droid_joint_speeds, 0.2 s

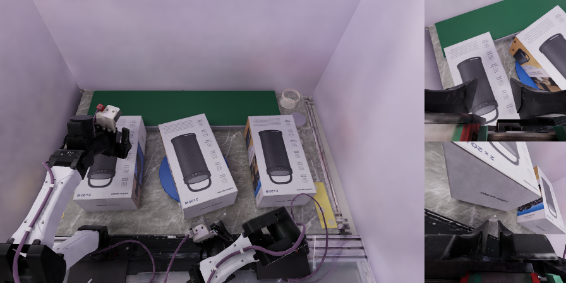R joints 113 108 56 -81 66 101, 58 -82 81, 95 9 -30, 25 -81 54, 23. L joints -4 61 53 -29 12 10, 310 252 206, 77 -27 -58, -34 -94 -1, 81. Camera -184 -18 956, 55 -6 -83, -4 -100 5

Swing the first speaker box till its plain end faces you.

[-0.01, -0.02, 0.00, -0.01, -0.01, -0.01, 0.85, 0.11, -0.13, -0.09, 0.01, 0.09, 0.03, 0.01]
